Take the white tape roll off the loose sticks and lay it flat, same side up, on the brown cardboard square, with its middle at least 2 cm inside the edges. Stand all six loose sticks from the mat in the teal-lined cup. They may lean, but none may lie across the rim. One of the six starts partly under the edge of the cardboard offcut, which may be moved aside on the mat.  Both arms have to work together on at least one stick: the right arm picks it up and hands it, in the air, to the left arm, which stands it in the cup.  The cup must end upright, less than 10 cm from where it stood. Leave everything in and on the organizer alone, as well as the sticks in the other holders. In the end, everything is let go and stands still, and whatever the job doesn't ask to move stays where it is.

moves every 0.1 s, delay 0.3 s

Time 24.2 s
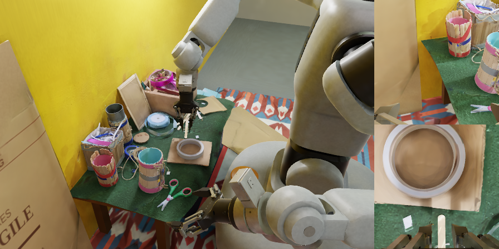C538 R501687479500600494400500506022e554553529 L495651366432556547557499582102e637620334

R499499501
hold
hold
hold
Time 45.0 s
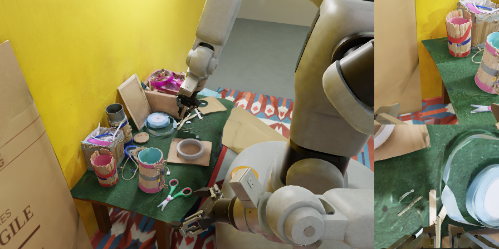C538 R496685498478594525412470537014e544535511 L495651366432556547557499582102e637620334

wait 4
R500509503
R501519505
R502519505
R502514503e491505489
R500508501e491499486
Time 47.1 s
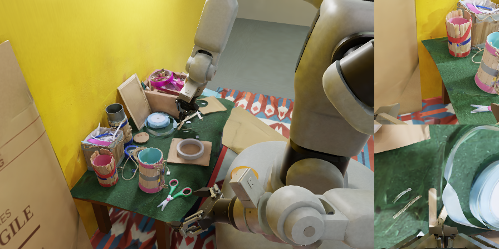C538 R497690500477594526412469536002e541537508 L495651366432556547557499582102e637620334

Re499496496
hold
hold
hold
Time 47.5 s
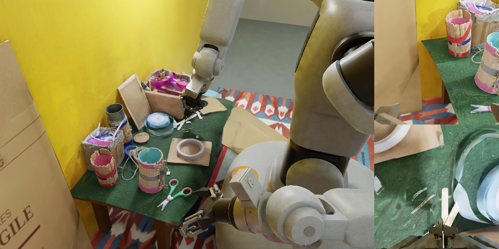C538 R500685497477594525412469536002e543532508 L495651366432556547557499582102e637620334

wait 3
R496494486496500500499
R491488473492500501499
R486485468491500502499
R486479464489501502499
R484473458486500503499
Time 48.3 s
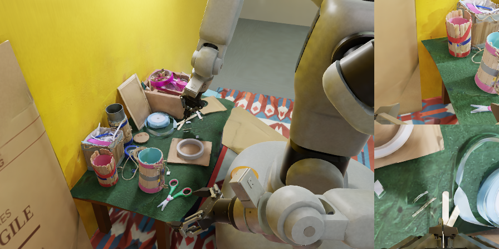C538 R499683492477595520412471538002e544530508 L495651366432556547557499582102e637620334

R481469456484500504499
R483469456484500503499
R483469457485500503499
R482469456485500503499
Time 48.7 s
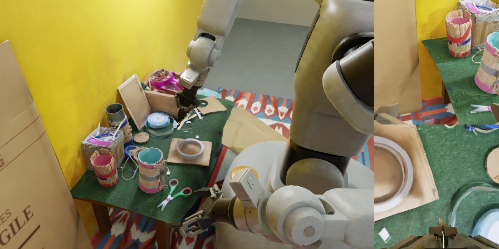C538 R493674476474597502413476543002e547526510 L495651366432556547557499582102e637620334

R483469456484500503499e511503516
R481469456484501504499e510507517
R481470456484501504499
R484471455484500503499
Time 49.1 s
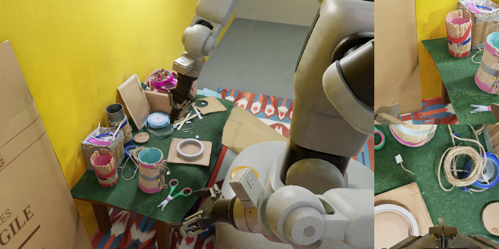C538 R488663460472595484414482547002e551524514 L495651366432556547557499582102e637620334

R483470457484500503499
R483470457484500502499
R483471457485500502499e499522513
R482471457485500503499e498526513
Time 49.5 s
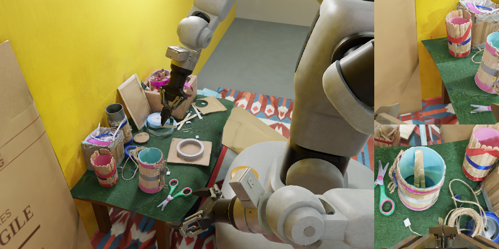C538 R480650440467586461415490551002e554527519 L495651366432556547557499582102e637620334

R483473458482501505499
R483474461481501506499
R487486472482500507499
R488493479483500509499e501540515
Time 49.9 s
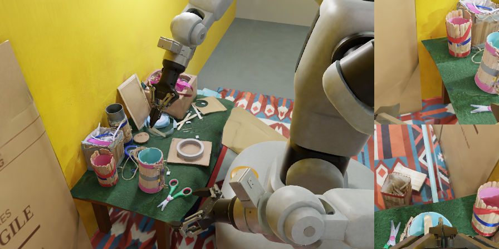C538 R473637422463573443415498552002e553535522 L495651366432556547557499582102e637620334

R497514496486501507499e505547518
R503528505488501506499
R507538512491501503499
R508541513494501502499
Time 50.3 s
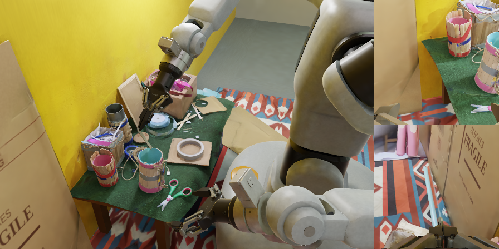C538 R469633413456555429414499552002e553545526 L495651366432556547557499582102e637620334

R505538510497501501499
R504533507e504530503
R502526504499501500499e504526502
R500513503
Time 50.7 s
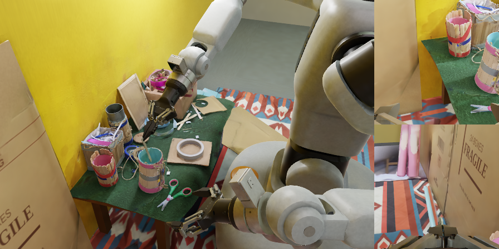C538 R471645416453543423414499552002e554560530 L495651366432556547557499582102e637620334

R500512502
R500512502
R501514501
R501512501
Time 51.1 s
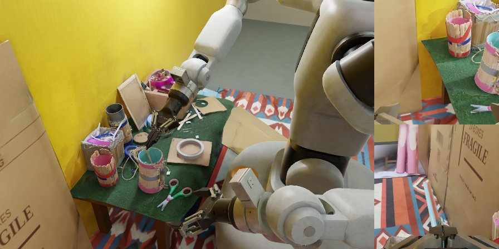C538 R471653417452542423415500553002e555568530 L495651366432556547557499582102e637620334

R500509501
R500508501
R501508501
R501509500
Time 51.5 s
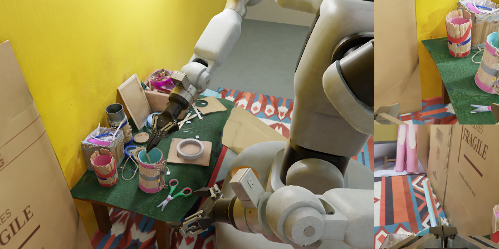C538 R471657417452542423415500553002e555570530 L495651366432556547557499582102e637620334

R501509501
R501506500500500500522e502508501
R501503501500500500522e503506502
R500500501499500500517
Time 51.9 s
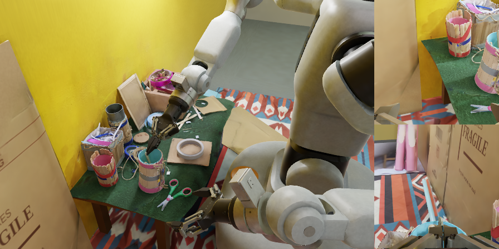C538 R471660418452542423415500553002e554572529 L495651366432556547557499582102e637620334

R499500502500500500505
R499501502
hold
hold
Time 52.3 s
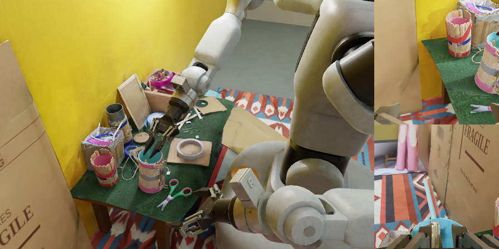C538 R472660417453542422415500552022e555573529 L495651366432556547557499582102e637620334

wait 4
R508496512501500499500 L500497515504501497491
R515491524503500498500 L500495530508501494491
R517489528503500498500 L498492536509502495493e486503484
R516493523506499496500e520484516 L498492536509502495489e484486458
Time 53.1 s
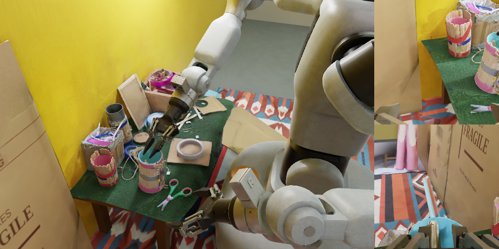C538 R473660419453542423415500552022e557572531 L495651367433556548556496583100e635620332

R516500521510500494500e515483512 L502495536508503493490
R511496517510500495500 L504498535507504493493
R513498520509500495500 L503498535508503493489
R516503527509501494500 L502496536509502493490e469489465
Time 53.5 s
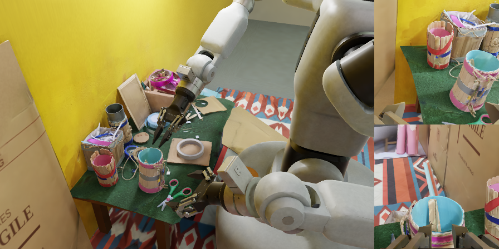C538 R478659429455551427415501553022e563566536 L494648380437554556556482581089e630620324

R516505527508502494500e518491511 L502496534508503494493e470493473
R516506526505503497500e523500513 L502495534508503494488
R515507527501504499500 L500495535509502493490
R517511527501505499500 L500495534508502494493e469507490
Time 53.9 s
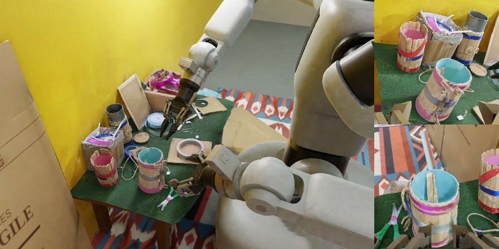C538 R484661439459564435416500554022e568560540 L495646394444552564556467576077e619614308

R517512528501505499500 L500495534508503494489e470508492
R519511528500504499500 L500494536509503494490
R517511529500505499500e530508511 L499495534508502494493
R517512528500505498500e531510510 L500495534509502494489e472511500
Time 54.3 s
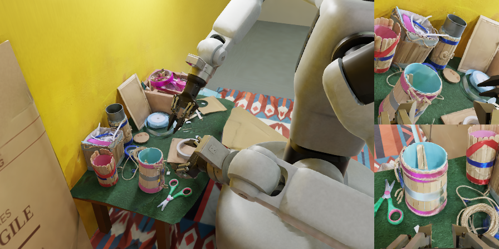C538 R490664452455567441420499560022e579560545 L495643409452548573554451568064e606618304

R517511527500505499500 L500494536509502494490e470509499
R515510527500505499500 L500496533508502494493
R517511527500505499500 L500494534509502494489
R517512529500504499500 L499494535510502493490e471511506
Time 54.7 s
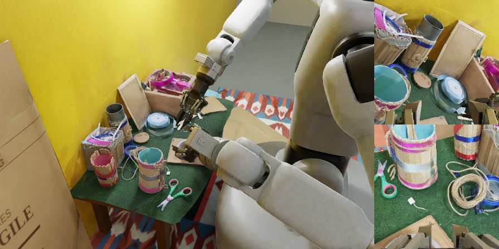C538 R496669465452568445424500565022e590562549 L494641423457542580550438560050e595623306

R517512527500504499500 L500495534509502493493e468505501
R515512529501505499500e529508503 L500497533507502494489
R516513531500505499500e530509503 L500495536509502494490
R514512530500505499500 L500494534509502494493e475509511
